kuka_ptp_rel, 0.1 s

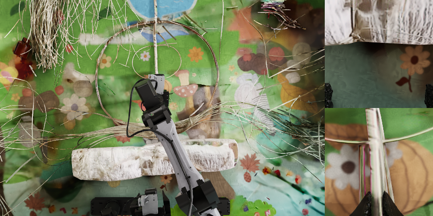R joints 27 141 116 -44 11 26, 512 17 18, 40 -2 -92, -3 -100 0, 12. L joints -78 71 47 -64 -20 -84, 95 37 95, 34 5 -94, 10 -99 -1, 94. Camera 447 -6 722, -1 0 -100, 0 -100 0

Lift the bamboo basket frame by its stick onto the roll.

R: PTP_REL {A1 -0.04, A2 -0.37, A3 0.68, A4 -0.97, A5 -0.09, A6 -0.05}
R: GRIP(0.0)
